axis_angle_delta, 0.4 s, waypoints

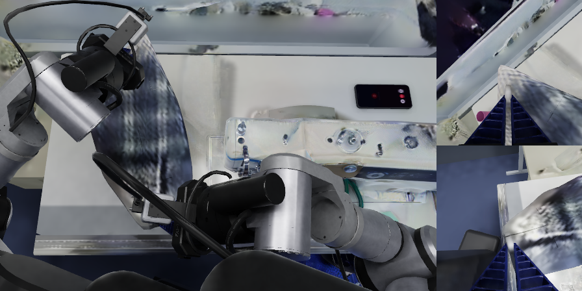R 166 149 267, -23 63 -74, 96 28 -6, 11. L 464 344 263, 73 6 -68, -24 -91 -35, 9. Camera 134 54 927, 29 7 -95, 34 -94 3

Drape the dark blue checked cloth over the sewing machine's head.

right position: 1.2 0.3 12.0; rotation: 0.86 -0.16 0.49 0.9; gripper: 0.0
left position: 1.8 -0.9 12.1; rotation: 0.59 -0.80 -0.13 12.7; gripper: 0.0
